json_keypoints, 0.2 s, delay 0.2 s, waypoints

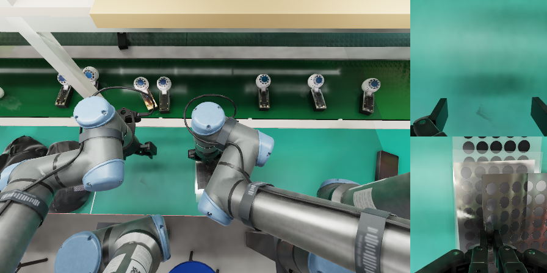R 294 2 66, -1 0 -100, 7 -100 0, 9. L 295 246 90, 0 0 -100, 7 -100 0, 88. Camera 79 0 758, 41 2 -91, 2 -100 -1
{"right": {"points": [295.1, 2.3, 186.0, 293.2, 16.8, 66.0, 295.3, -12.0, 66.0]}, "left": {"points": [294.2, 245.7, 210.3, 298.2, 192.4, 90.2, 291.1, 299.8, 90.5]}}

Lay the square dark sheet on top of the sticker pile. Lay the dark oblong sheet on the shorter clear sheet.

{"right": {"points": [293.4, 53.3, 149.3, 292.0, 63.4, 29.3, 293.3, 43.4, 29.3]}, "left": {"points": [294.1, 278.3, 213.3, 297.0, 225.0, 93.2, 291.7, 332.3, 93.5]}}
